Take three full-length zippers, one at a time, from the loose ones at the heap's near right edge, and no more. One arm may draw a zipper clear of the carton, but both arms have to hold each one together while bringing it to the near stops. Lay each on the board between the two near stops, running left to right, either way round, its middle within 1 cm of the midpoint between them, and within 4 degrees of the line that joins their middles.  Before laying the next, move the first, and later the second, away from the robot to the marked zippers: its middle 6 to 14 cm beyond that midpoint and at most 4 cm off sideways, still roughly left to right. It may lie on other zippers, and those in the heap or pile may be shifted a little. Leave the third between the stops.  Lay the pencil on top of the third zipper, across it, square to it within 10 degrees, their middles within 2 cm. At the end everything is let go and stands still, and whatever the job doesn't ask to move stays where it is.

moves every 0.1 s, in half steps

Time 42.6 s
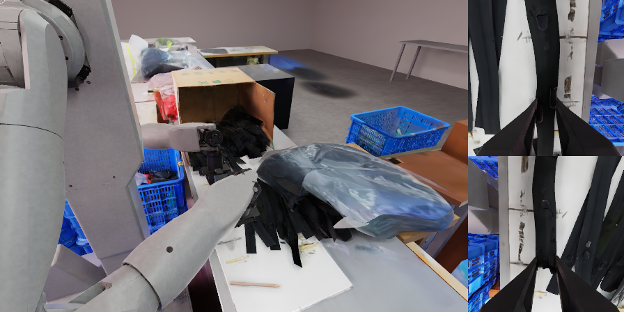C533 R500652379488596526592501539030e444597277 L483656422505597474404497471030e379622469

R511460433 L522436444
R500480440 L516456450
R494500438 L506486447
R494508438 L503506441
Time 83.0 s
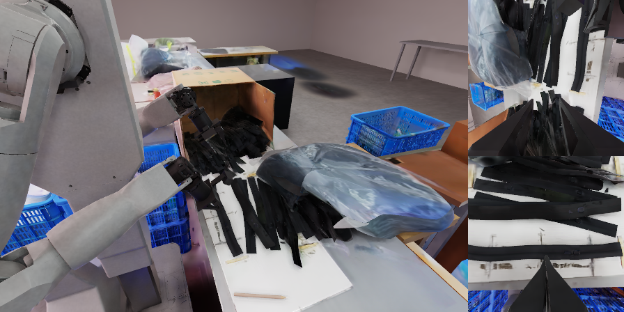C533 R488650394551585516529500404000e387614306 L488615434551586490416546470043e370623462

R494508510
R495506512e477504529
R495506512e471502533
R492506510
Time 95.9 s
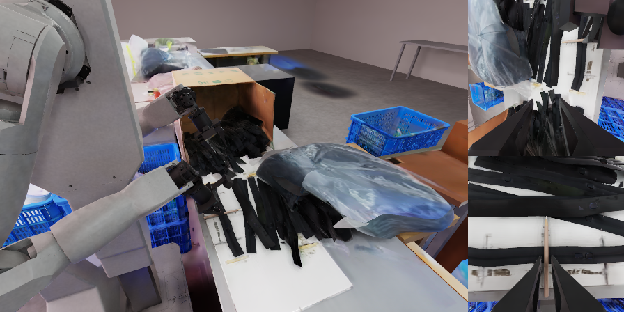C533 R488655396550585515530499405017e383615313 L488615434551586490416546470043e370623462

R502494499
R503468495504500499500
R506442492e479498516
R520424476511500493500e485492492
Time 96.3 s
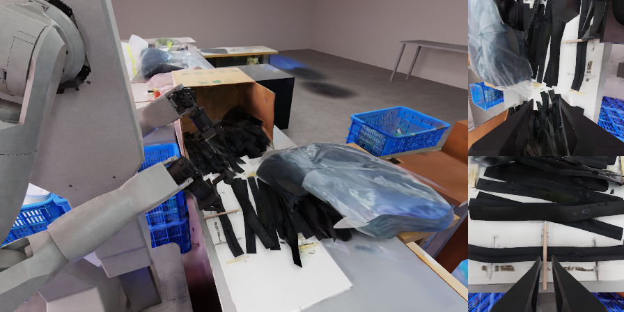C533 R489648395551584518530502405019e382614312 L488615434551586490416546470043e370623462

R529426463518502489500
R534430449517502487500
R535432445517502485500
R517456473512500491500e515484448
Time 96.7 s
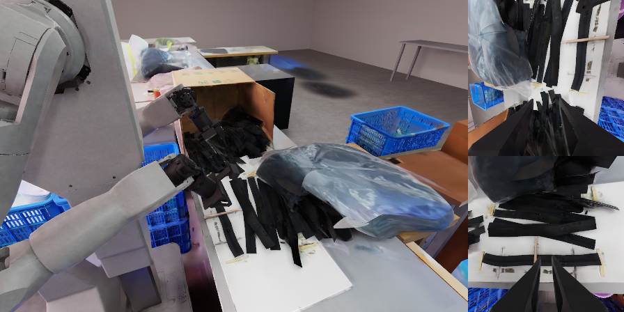C533 R496635387558577527530511405019e382611305 L488615434551586490416546470044e370623462

R503484489e513492470
hold
hold
hold
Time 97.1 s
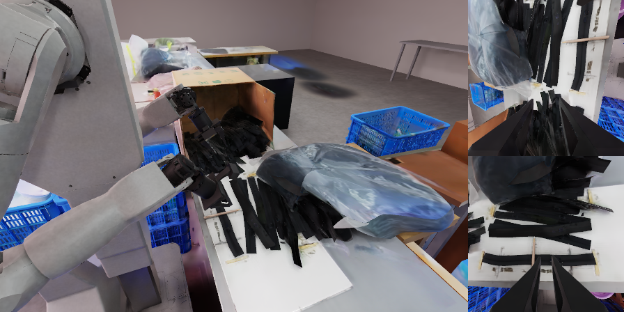C533 R496634386558576527530511405019e383610301 L488615434551586490416546470044e370623462

hold
hold
hold
hold
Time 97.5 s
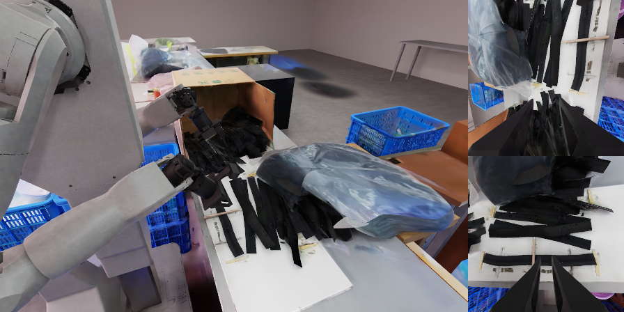C533 R496634386559576527530511405019e383610301 L488615434551586490416546470044e370623462

hold
hold
hold
hold
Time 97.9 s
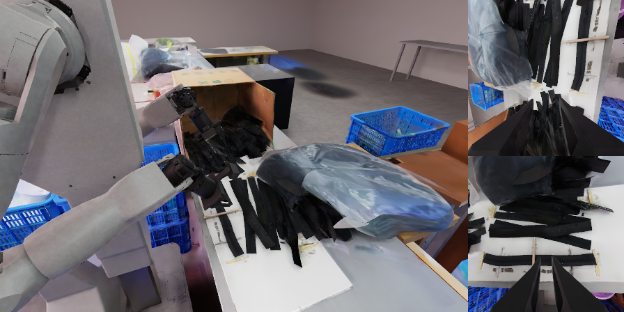C533 R496634386559576527530511405019e383610301 L488615434551586490416546470044e370623462

hold
hold
hold
hold
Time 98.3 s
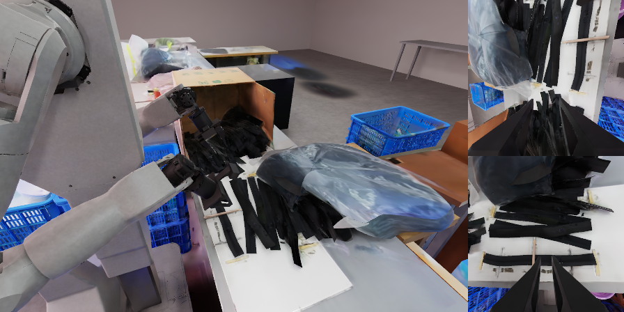C533 R496634386559576527530511405019e383610301 L488615434551586490416546470044e370623462

done
